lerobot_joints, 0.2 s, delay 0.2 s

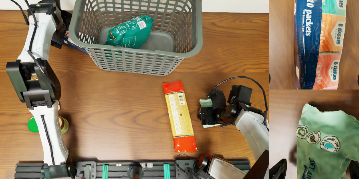R joints -21 78 32 -34 -8 -24, 211 -309 19, 21 6 -98, 7 -100 -5, 75. L joints 4 142 131 -57 -7 -64, 571 318 87, 37 17 -91, 88 -37 29, 104. Camera 61 29 788, 33 -4 -94, -2 -100 3
{"right_j1.pos": -21.5, "right_j2.pos": 77.7, "right_j3.pos": 31.6, "right_j4.pos": -33.8, "right_j5.pos": -8.1, "right_j6.pos": -24.0, "right_grip.pos": 70, "left_j1.pos": 3.5, "left_j2.pos": 142.4, "left_j3.pos": 130.9, "left_j4.pos": -56.6, "left_j5.pos": -7.0, "left_j6.pos": -63.8, "left_grip.pos": 97}

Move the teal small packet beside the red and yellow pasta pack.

{"right_j1.pos": -22.2, "right_j2.pos": 74.0, "right_j3.pos": 35.0, "right_j4.pos": -40.8, "right_j5.pos": -7.8, "right_j6.pos": -24.7, "right_grip.pos": 71, "left_j1.pos": 4.2, "left_j2.pos": 149.6, "left_j3.pos": 133.9, "left_j4.pos": -52.2, "left_j5.pos": -6.6, "left_j6.pos": -62.9, "left_grip.pos": 97}
